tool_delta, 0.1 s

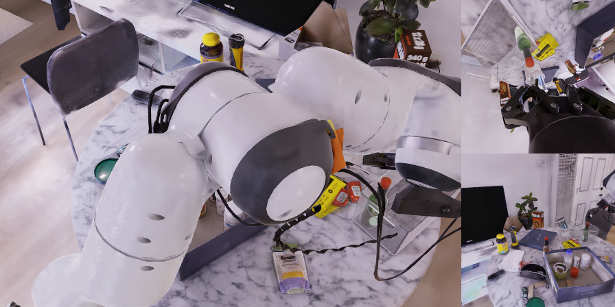R 332 793 643, -26 74 62, -96 -28 -7, 58. Camera 1039, 0 76 65, 100 0 0

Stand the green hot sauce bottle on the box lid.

R527463455497513461499
